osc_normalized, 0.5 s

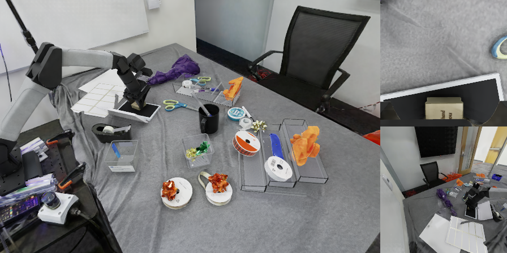R 509 113 22, 29 12 -95, 38 -93 0, 46. Camera 269 -727 623, 40 63 -67, 81 -58 -6

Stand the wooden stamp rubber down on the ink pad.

[0.001, -0.004, -0.001, 0.002, 0.003, -0.007, -0.58]
